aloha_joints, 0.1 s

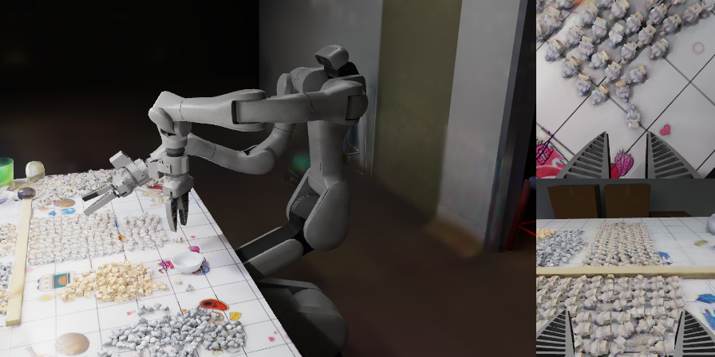R joints -69 0 -1 -101 1 -54 0, 507 -214 83, 89 3 -46, 2 -100 -1, 119. L joints -9 16 98 -69 -135 79 37, 235 7 71, 0 -7 -100, -72 -70 5, 41. Base. Camera 467 1606 805, -30 -89 -34, -95 31 0
[-0.149, 0.287, 1.707, -1.213, -2.348, 1.381, 0.639, 0.34, -1.197, 0.003, -0.013, -1.762, 0.010, -0.938, 0.006, 0.99, 0.000, 0.000, 0.000]

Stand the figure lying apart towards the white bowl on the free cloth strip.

[-0.277, 0.107, 1.935, -1.080, -2.275, 1.377, 0.347, 0.28, -1.197, 0.003, -0.013, -1.762, 0.010, -0.938, 0.006, 0.99, 0.000, 0.000, 0.000]
